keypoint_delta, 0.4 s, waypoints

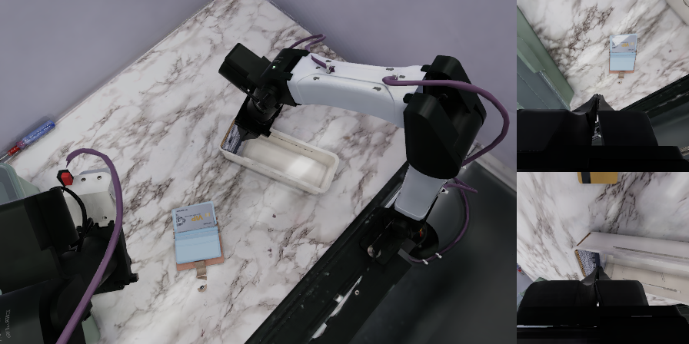R -30 682 316, -22 96 16, 88 27 -40, 0. L -212 520 27, -8 91 40, 98 1 17, 0. Camera 752, 0 95 31, 100 0 0

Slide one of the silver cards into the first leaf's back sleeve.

R521502491508504495508503495 L500500500
